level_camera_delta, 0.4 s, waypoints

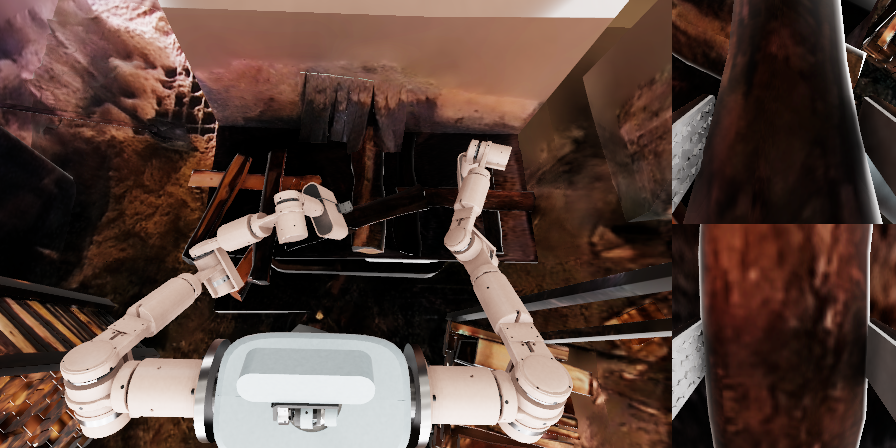R 466 1183 505, 26 97 -2, -2 -1 -100, 77. L 38 1028 365, 44 88 16, 36 -1 -93, 74. Camera 1238, 1 95 32, 100 -1 0

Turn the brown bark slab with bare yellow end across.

R500505500500500500459 L501497501500500499459
